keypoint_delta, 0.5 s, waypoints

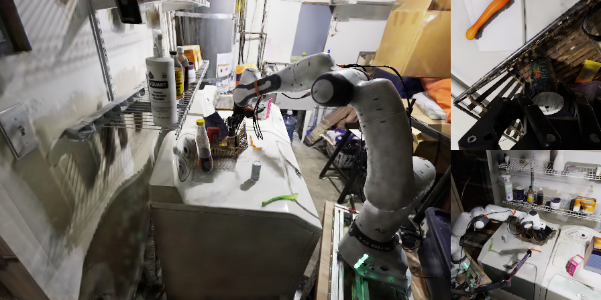R 76 545 1116, -18 97 17, -66 1 -75, 41. Camera 630, 3 53 85, 100 -6 0

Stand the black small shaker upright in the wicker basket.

R501502498471499471523498530
